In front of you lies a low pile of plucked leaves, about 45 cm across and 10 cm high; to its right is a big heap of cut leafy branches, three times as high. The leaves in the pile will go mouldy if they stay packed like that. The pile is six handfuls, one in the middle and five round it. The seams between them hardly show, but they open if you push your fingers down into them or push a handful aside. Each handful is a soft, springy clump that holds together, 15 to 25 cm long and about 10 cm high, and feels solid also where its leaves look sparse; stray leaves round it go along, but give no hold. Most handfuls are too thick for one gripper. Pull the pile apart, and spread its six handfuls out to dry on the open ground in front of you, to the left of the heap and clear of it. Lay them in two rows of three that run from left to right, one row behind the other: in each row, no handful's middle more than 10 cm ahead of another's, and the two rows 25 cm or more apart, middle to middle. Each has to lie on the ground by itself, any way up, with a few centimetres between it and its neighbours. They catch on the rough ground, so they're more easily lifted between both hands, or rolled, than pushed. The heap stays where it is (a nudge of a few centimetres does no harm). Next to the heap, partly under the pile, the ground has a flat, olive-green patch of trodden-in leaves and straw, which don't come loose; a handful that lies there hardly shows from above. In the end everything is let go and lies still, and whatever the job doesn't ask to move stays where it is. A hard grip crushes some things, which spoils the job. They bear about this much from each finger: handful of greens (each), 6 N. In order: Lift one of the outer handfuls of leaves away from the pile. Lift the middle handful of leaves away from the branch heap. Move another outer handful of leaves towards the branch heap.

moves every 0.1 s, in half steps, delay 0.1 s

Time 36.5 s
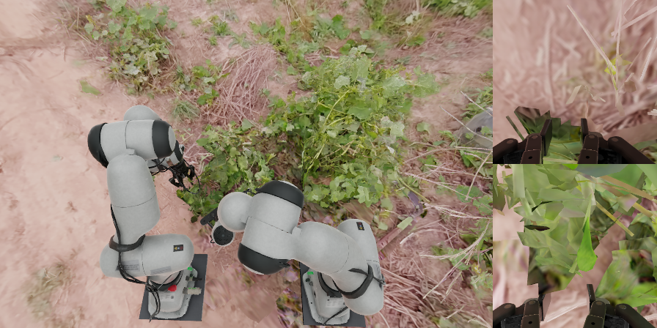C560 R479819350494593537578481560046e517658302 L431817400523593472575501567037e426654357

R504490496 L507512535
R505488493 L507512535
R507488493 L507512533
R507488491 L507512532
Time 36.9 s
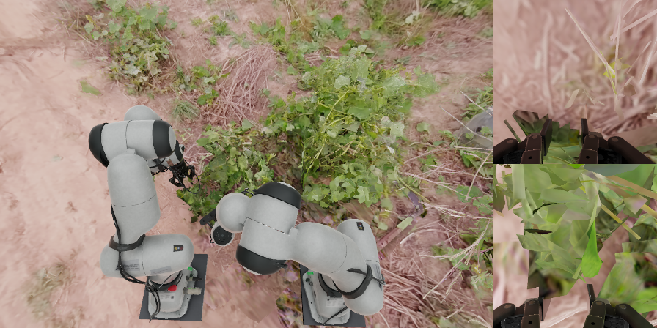C560 R478820350494593537578481560046e516660302 L431817400523593473575501567037e426655357

R507488493 L507512528
R507490493 L504512520
R507492493 L499510510
R508494495 L498506502
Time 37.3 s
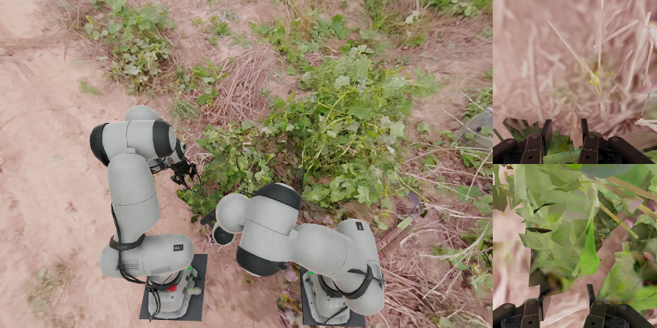C560 R478819349493593536578482560046e516660301 L432818404523594474575500566037e425656358

R506494497
R504494498 L500496498
R502494500 L502494498
R502494500 L502494498
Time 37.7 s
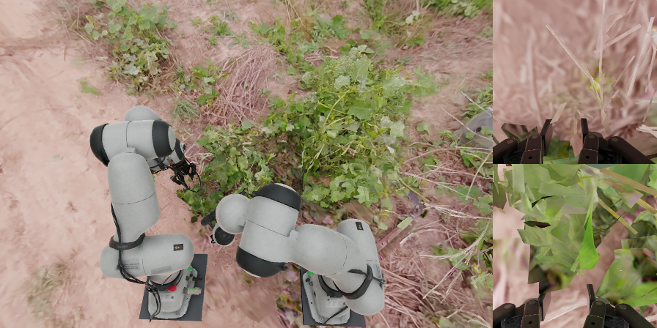C560 R479819349493593536578482560046e516660301 L431820404523594474575500566037e425658359

R500494500 L502494498
L500494498
L500494498
L500494498
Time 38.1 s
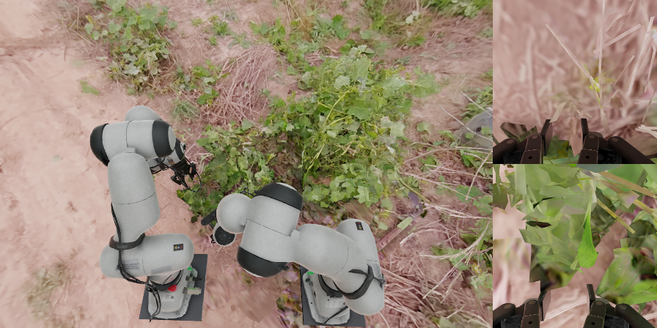C560 R479818349493593536578483560046e517659301 L432819405523594474575500566037e425658359

R500502504 L500494498
R500502504 L500494498
R500502504 L500494496
R500502504 L500496496
R500502504 L499498494
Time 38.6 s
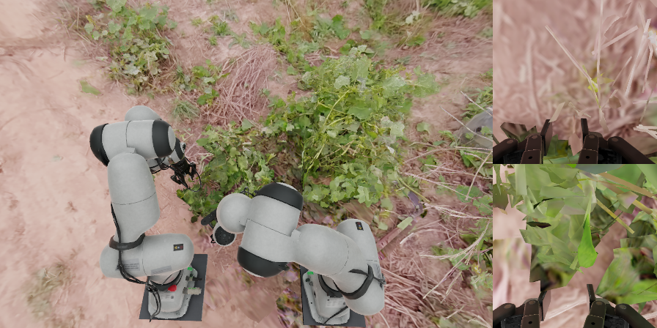C560 R479818349493593536578483560046e517658301 L431819405523594474575500566037e425657359

L499498492
L499498492
L499498492
L499498494
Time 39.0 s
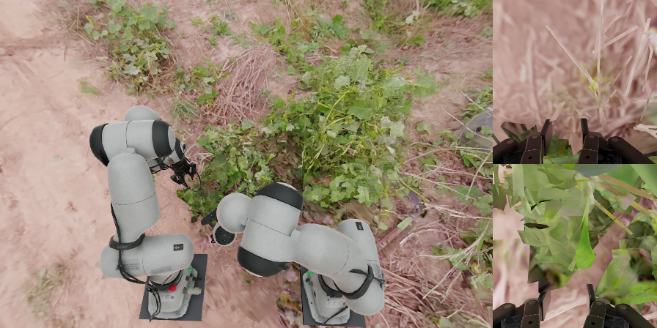C560 R479818349493593536578482560046e517658301 L431819405523594474575500566037e425657359

hold
R498502498
R498502496
R498502498
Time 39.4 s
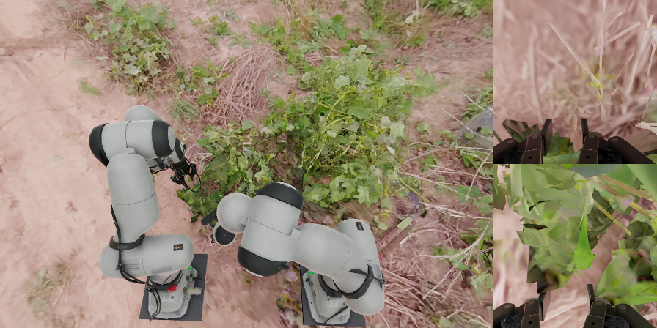C560 R480818349493593536578482560046e517658301 L432819404523594474575500566037e425657358

hold
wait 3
R494502503 L504502496
R489502507498500500500 L507502491
R485502509 L509502489
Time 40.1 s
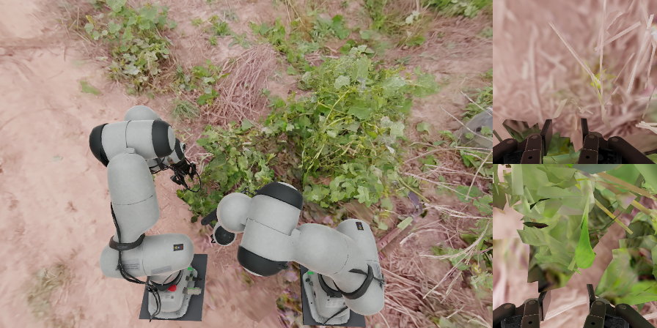C560 R479818349493593536578482560046e517658302 L432819404523594474575500566037e425657358

R483502512498500498500 L511502489
R483502514 L513500489
R483502512498500498500 L513500489
R481498510 L515500489
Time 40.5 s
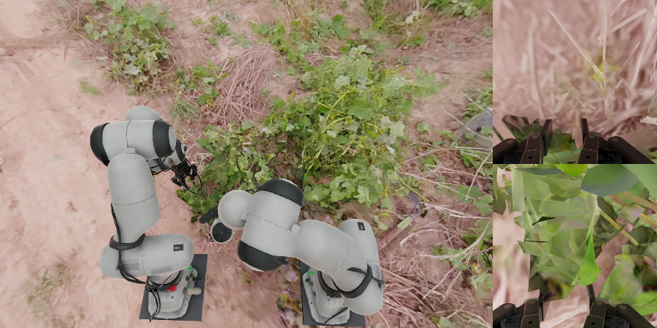C560 R478819351494593535578482560046e517659305 L433819402523594473576501566037e426656358

R481496512496500498500 L515498489
R481496510 L517500486
R483496512 L519500486
R483496512 L523498486
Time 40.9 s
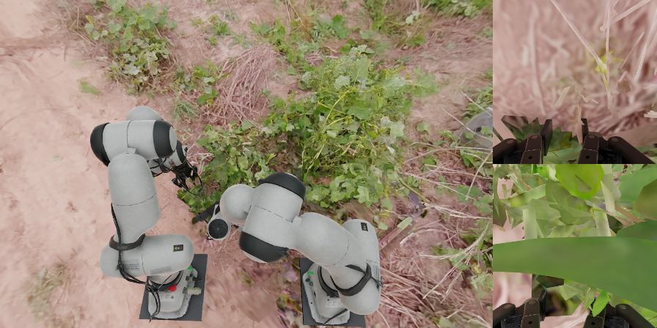C560 R475819352496594534577482561046e519658309 L433819400522594473576501565037e426656358

R483496512 L525498486
R481496512 L527498486
R479496514 L527496484
R475496516 L529496483
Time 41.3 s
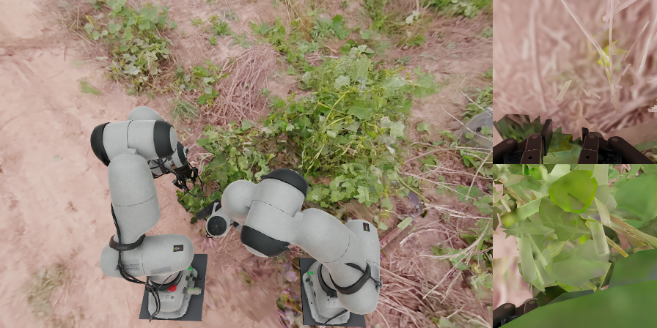C560 R475819354496594533578482560046e519658311 L434819399521594473576501565037e427655357

R500500500500500500500 L500500500500500500500
R500500500 L500500500
hold
L504500500
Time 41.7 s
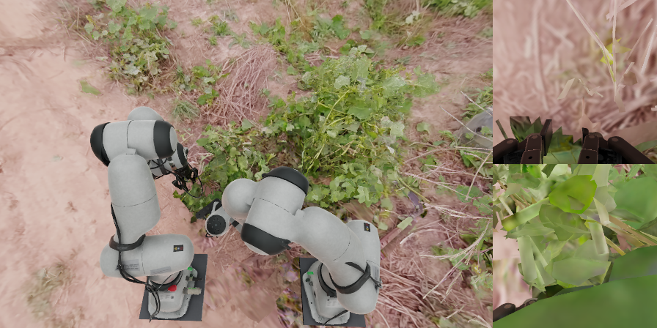C560 R474819354496594533578482560046e520658313 L434819398520594474576502565037e427655357

L506500499
L506500499
L508500497
R498498500 L511500493
R496498502 L515500489
R494496503 L518500482500498498500
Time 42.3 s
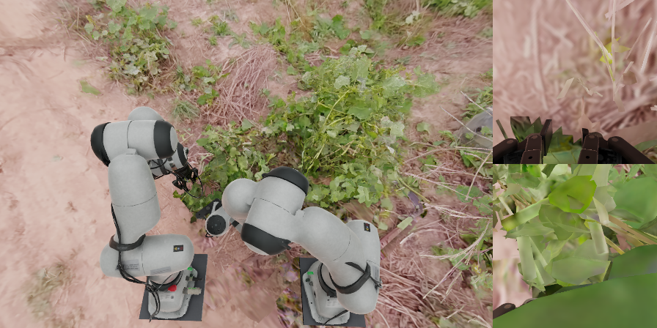C560 R474819354496594533578482560046e520658313 L434819398520594474576502565037e427655357

R494494505 L524500476
R492494505502500502500 L528500471500496496500
R493488507 L531494469499494494500
R491484509 L535490469499494494500
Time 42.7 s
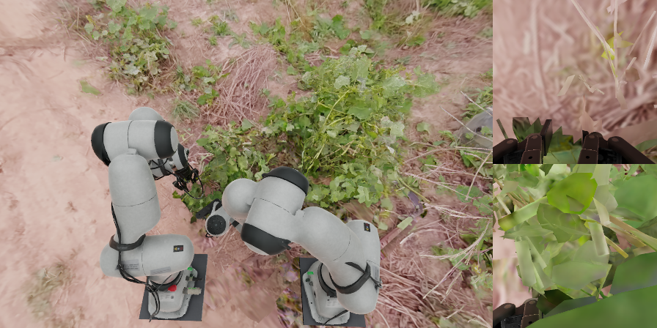C560 R475819354497594533578482560046e520658313 L435820397520594474576502564037e427655357

R489476509 L535480471499494494500
R489468509 L530472477501494494500
R493466509 L523466488502494496500
R497466506 L518462494502494496500
